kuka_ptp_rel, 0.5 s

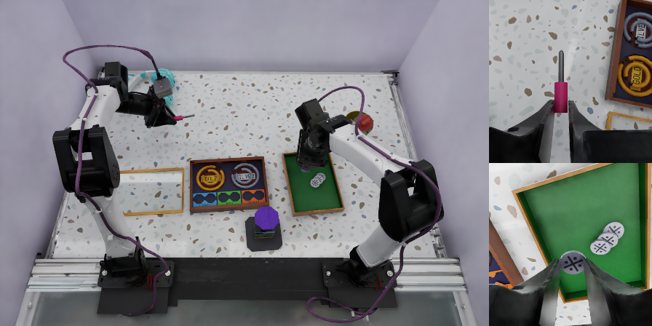R joints 24 94 68 -46 9 31, 305 -176 88, 33 -3 -94, -14 -99 -2, 29. L joints 7 114 93 -55 58 72, 429 226 145, 23 -83 -51, -96 -27 2, 14. Camera -170 24 964, 48 -1 -88, 0 -100 1

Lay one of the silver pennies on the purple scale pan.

R: PTP_REL {A1 13.28, A2 -4.16, A3 8.35, A4 -15.65, A5 3.30, A6 13.21}
R: GRIP(0.4)
L: GRIP(0.0)
